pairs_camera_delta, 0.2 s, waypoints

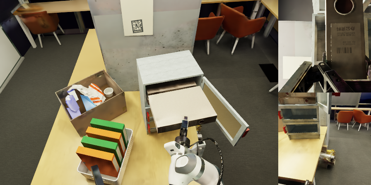R 247 155 1002, 26 -71 65, 10 69 71, 56. Camera 1389, -7 -67 -74

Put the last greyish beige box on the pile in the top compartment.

position x=-4 y=-20 z=-6 rotation rx=+2.2 ry=-1.5 rz=+0.3 grip=-40
